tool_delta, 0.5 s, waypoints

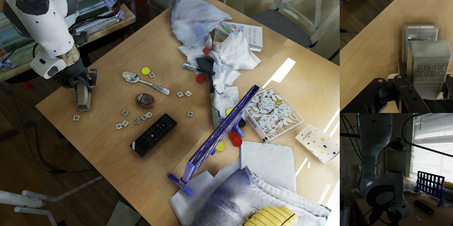R -294 662 436, 0 100 0, 99 0 14, 38. Camera 676, 2 89 46, 100 -2 0

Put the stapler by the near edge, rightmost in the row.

R504498501500501500528
